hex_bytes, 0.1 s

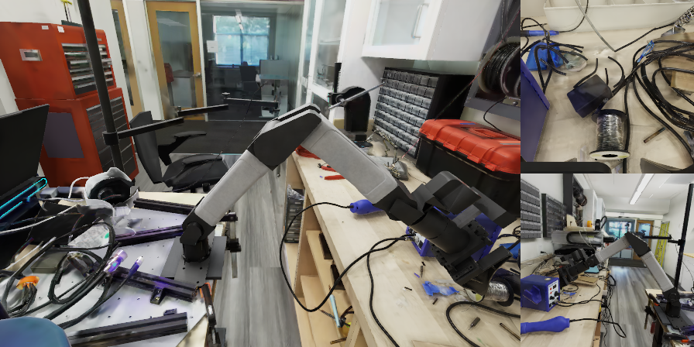R 443 410 375, 84 52 -15, -15 -3 -99, 72. Camera 467, 1 44 90, 100 -3 0

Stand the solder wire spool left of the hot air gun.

8088018167FF812800066
